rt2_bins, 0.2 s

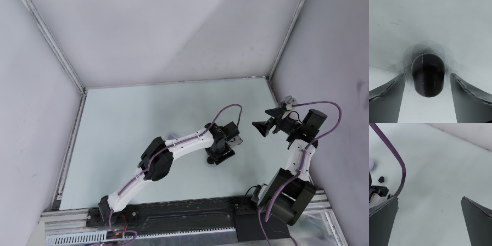R 301 -342 234, 78 62 -13, 62 -78 0, 85. L 230 -153 21, 11 -22 -97, -91 -42 -1, 60. Camera -186 2 956, 56 -3 -83, -7 -100 -2

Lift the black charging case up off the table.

0 128 128 128 128 128 128 0 128 128 128 129 129 127 80
